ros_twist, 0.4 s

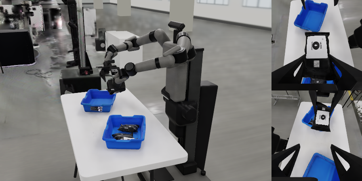R 450 -55 275, -4 70 -71, 100 5 -1, 89. L 472 100 245, -4 -63 -77, -100 8 -2, 63. Camera 912 1701 854, -32 -88 -34, -94 34 0

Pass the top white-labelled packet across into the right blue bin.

right_twist: {linear: {x: 0.067, y: 0.063, z: 0.056}, angular: {x: 0.36, y: 0.01, z: 0.02}}
right_gripper: {position: 0.089}
left_twist: {linear: {x: 0.001, y: -0.079, z: 0.050}, angular: {x: -0.18, y: 0.06, z: 0.30}}
left_gripper: {position: 0.057}
